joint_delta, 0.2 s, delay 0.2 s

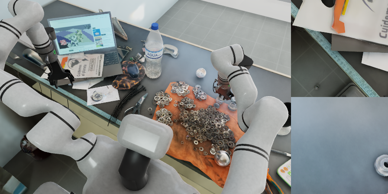R joints 93 89 -122 -34 -118 -88 239, 536 -140 33, 35 -14 -93, -39 -92 0, 17. L joints -7 -26 81 75 74 107 -217, 208 496 102, 0 0 -100, 71 -71 0, 62. Camera -98 -88 711, 54 30 -79, 48 -88 -1

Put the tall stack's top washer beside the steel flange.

R500494499488501495504530 L500500500500500500500501
